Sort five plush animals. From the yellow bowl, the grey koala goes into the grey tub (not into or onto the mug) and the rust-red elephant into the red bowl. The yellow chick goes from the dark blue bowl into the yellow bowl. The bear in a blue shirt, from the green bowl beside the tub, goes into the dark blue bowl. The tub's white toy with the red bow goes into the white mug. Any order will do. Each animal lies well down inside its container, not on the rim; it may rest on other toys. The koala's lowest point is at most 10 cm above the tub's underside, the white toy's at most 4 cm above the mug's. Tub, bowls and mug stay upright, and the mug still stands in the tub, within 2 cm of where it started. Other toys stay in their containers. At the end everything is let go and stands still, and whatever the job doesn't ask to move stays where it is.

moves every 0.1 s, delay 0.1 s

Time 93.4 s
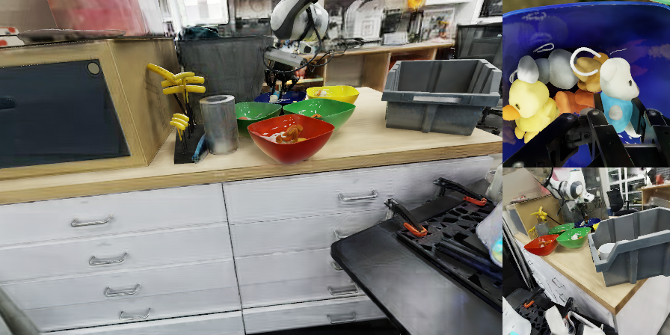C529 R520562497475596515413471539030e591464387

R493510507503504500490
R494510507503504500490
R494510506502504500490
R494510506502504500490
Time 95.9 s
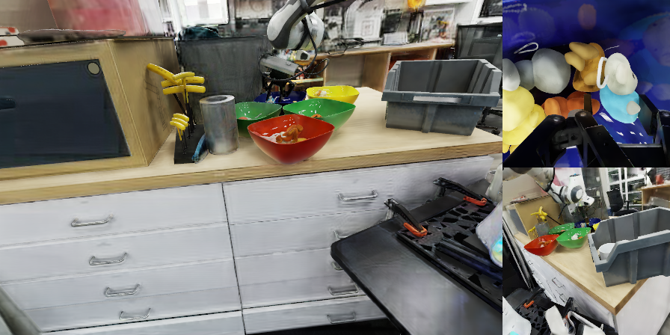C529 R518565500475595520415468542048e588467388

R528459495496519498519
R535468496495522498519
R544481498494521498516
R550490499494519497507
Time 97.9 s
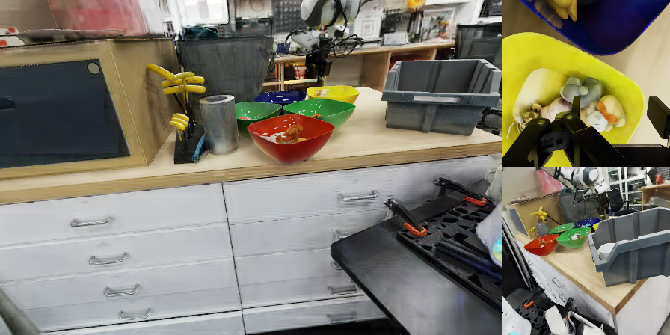C529 R562553513492597523466476591067e596460385

R512503493496505500500
R512503494496506500500
R511504494496505500500
R508503494497503500500
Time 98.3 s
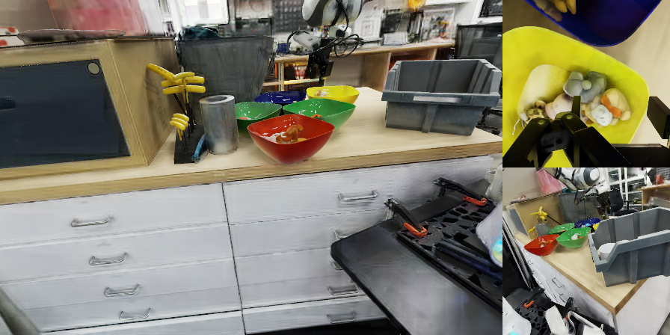C529 R564553513493597522471477593067e596460385

R505503493497502500500
R503503493
R503503493
R503503493
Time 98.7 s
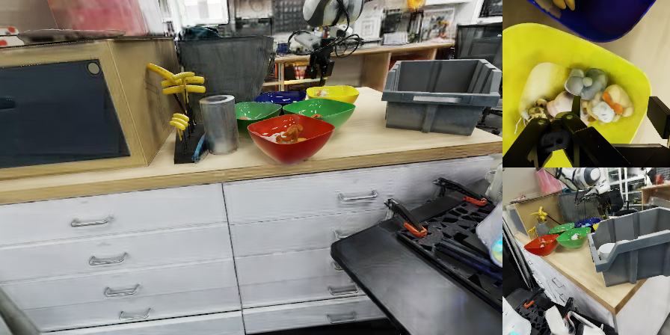C529 R565553513493597522473477593067e596460385

R503503493
R502502494
R502501495
R501500497
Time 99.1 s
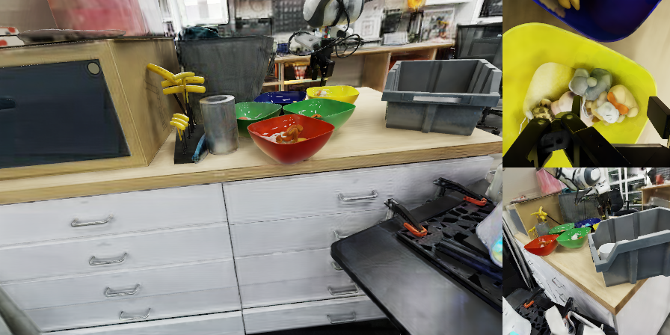C529 R566554512494598520473479594067e596460385

R500499498
R500498498
R499498498
R499498498
R499498498
R499498498
R499498498
R500499499
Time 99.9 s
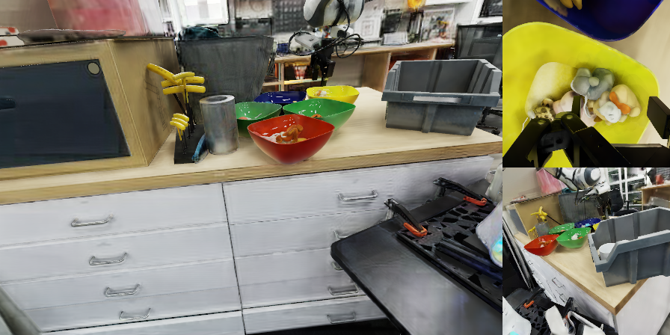C529 R566554511494598520474479594067e596460385

hold
hold
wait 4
R499512501
R499524501
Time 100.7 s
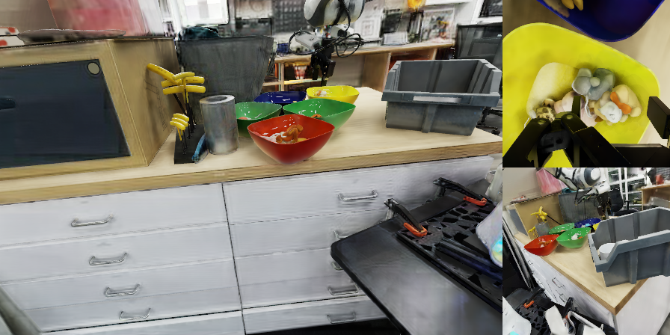C529 R566554511493598520474479594067e597460385

R499535502
R499539506
R499537509
R498532510
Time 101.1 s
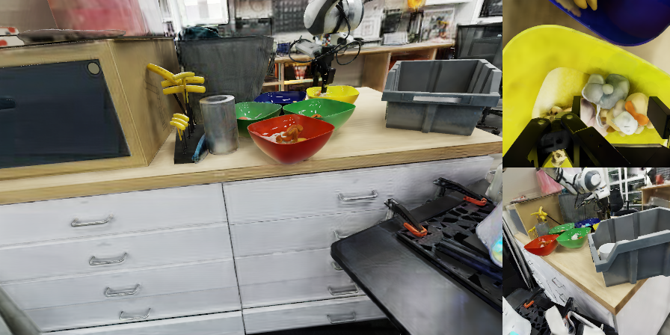C529 R566562509494598518473481595067e596461386

R497524510
R497519510
R497516510
R497515509
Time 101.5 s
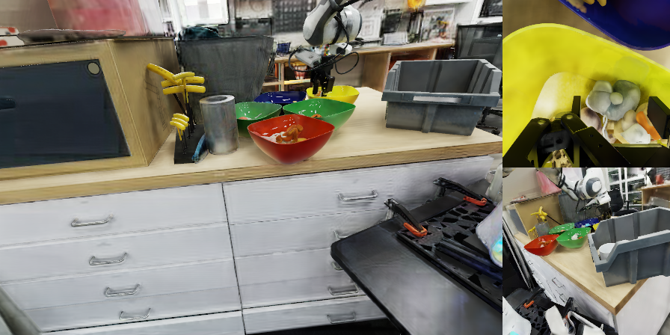C529 R566568509495598518473481595067e595463388

R498516509
R498516509
R498517509
R498516509
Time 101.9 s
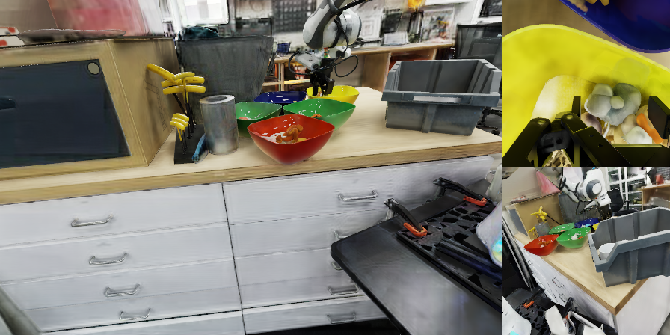C529 R566571509495598518473481595067e595464389

R498513509
R498511509
R498508509
R498506509
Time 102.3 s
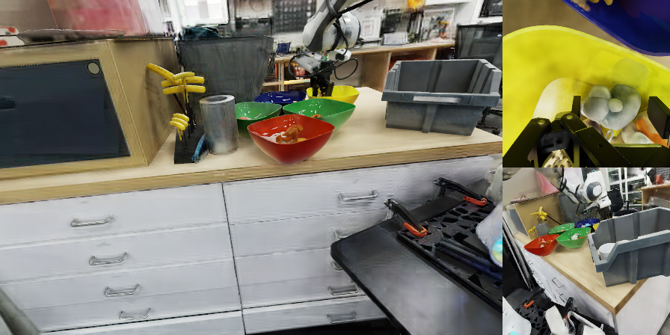C529 R566573509495598518474481595067e595465389

R498506509
R499505508
R499504506
R500502505
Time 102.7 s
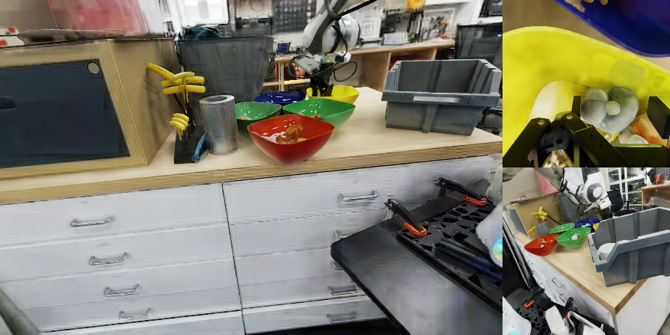C529 R566574510494598519474480595067e595466390

R500499504
R500498503
R500498502
hold
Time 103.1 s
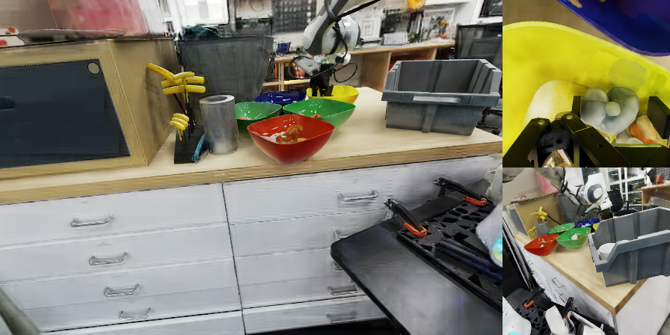C529 R566575511493598520474479594067e594466390

hold
hold
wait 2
R500500499500500499460
R500500499500500499460
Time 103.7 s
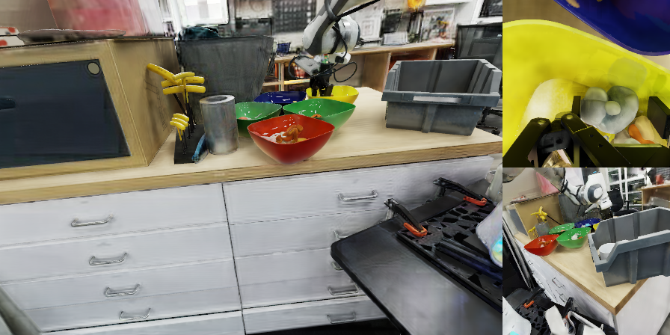C529 R566574512493598520474479594065e594467391

R500500499500500499460
R500500499500500499460
R500500499500500499460
R500500499499500500460
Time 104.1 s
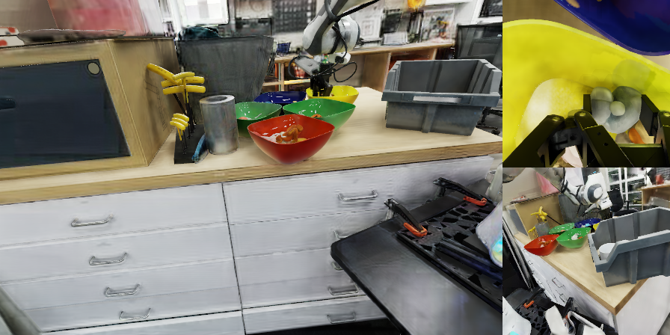C529 R566574512493598520473479594049e594467390

R500500499499500500460
hold
hold
hold
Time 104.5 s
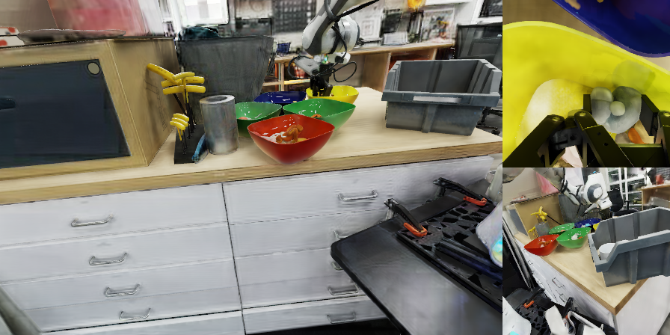C529 R566574512494598520473479594049e594467390

hold
R501485499
R503470499
R504448497
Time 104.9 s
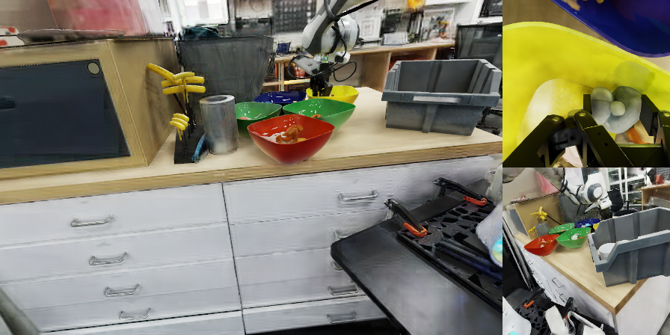C529 R566573512494598520473479594049e594466390

R506431495
R506430492
R506436490
R506460490
